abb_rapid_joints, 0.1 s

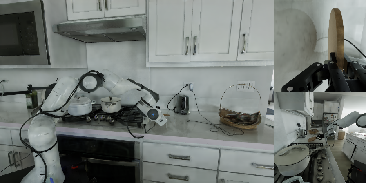R joints -2 34 -11 -96 102 128 -36, 806 -3 77, 70 62 -34, 25 22 94, 12. Camera 47 -817 473, 55 82 -17, 83 -56 -1
MoveAbsJ [-1.5,33.5,-10.7,-96.2,102.3,128.3,-36.1], vmax, fine, tool0;
g_MoveTo 12.2;

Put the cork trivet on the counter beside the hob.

MoveAbsJ [-1.5,33.1,-10.8,-96.9,102.0,128.3,-36.2], vmax, fine, tool0;
g_MoveTo 0.2;
